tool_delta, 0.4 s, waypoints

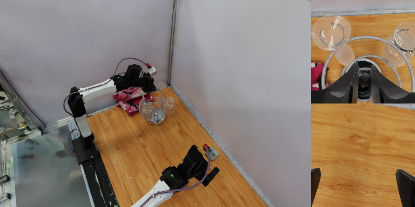R 221 872 367, 71 49 51, 60 -3 -80, 93. L -4 866 865, 83 41 38, 42 -1 -91, 12. Camera 1174, 0 76 65, 100 0 0

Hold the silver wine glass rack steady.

R500500500 L520537464498505503488
